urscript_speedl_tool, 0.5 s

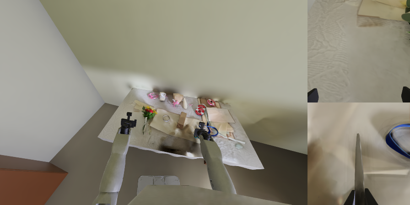R 446 855 369, 16 77 62, 97 -1 -25, 10. L -233 749 428, -9 64 76, 98 17 -2, 89. Base. Camera 909, 0 75 66, 100 0 0

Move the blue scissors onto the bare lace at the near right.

speedl(in_tool([0.006, 0.000, -0.004, 0.00, 0.01, 0.00]), a=5) # right
rq_move(255) # right
speedl(in_tool([0.000, 0.000, 0.000, 0.00, 0.00, 0.00]), a=5) # left
rq_move(2) # left
set_base([0.000, 0.000, 0.000])
